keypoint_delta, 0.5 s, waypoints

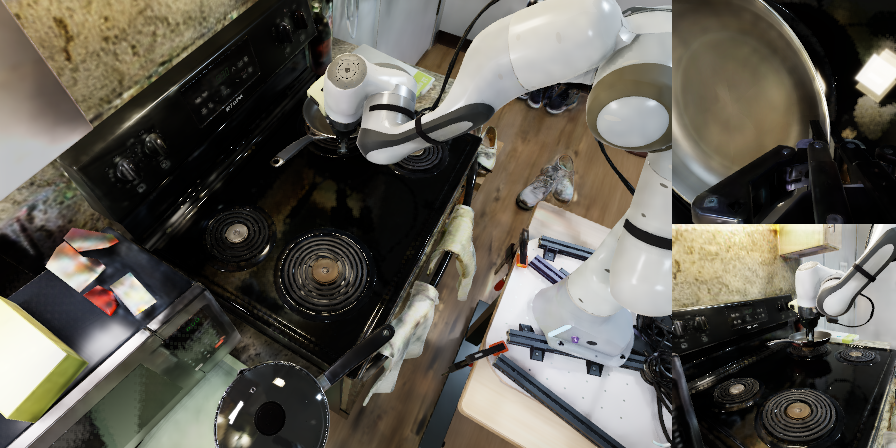R 16 749 730, -1 91 42, 2 42 -91, 6. Camera 882, 0 85 53, 100 0 0

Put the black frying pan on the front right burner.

R499497500499501495499497505
